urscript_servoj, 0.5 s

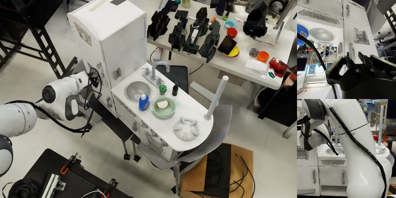R joints 52 25 -37 -122 -2 192 21, 721 210 433, 79 8 -61, -9 100 1, 42. Camera 220 -415 1434, 45 27 -85, 51 -86 0
servoj([0.9122, 0.4419, -0.6523, -2.1263, -0.0399, 3.3517, 0.3742])
rq_move(134)

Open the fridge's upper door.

servoj([0.7916, 0.5163, -0.5526, -2.0311, -0.0746, 3.3947, 0.3695])
